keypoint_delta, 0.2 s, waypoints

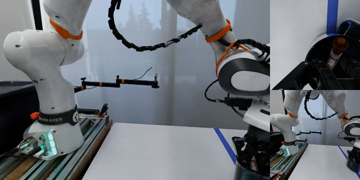R 331 348 403, 0 99 14, 99 2 -16, 35. Camera 418, 0 28 96, 100 1 0

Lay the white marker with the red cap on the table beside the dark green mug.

R501501500501501499510499497
